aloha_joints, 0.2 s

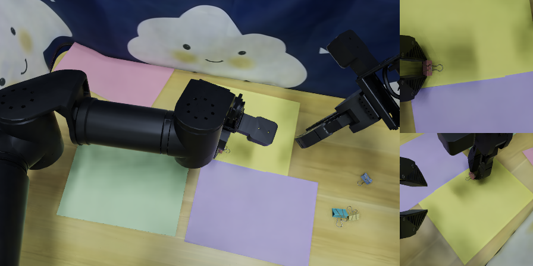R joints -110 -48 112 -97 -108 69 16, 402 -157 150, -18 35 -92, 70 -61 -37, 38. L joints -71 25 -93 -109 -6 75 -72, 382 32 17, 0 0 -100, -98 20 0, 22. Camera 174 33 793, 29 6 -96, 19 -98 0
[-1.230, 0.442, -1.619, -1.907, -0.106, 1.300, -1.260, 0.20, -1.923, -0.842, 1.958, -1.686, -1.879, 1.198, 0.286, 0.36]

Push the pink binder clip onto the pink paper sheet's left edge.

[-1.233, 0.445, -1.615, -1.906, -0.104, 1.298, -1.262, 0.12, -1.922, -0.840, 1.965, -1.682, -1.883, 1.193, 0.284, 0.36]
